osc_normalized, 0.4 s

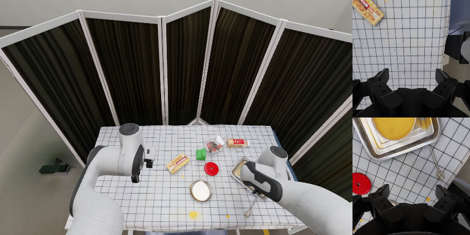R 337 -324 171, -1 7 -100, -90 -43 -2, 85. L 329 250 303, -1 3 -100, -100 1 1, 85. Camera -63 78 1123, 68 0 -74, 2 -100 2

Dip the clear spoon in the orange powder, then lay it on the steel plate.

[-0.250, -0.219, -0.399, -0.012, -0.004, 0.352, -1.00, 0.000, 0.000, 0.000, 0.000, 0.000, 0.000, -1.00]
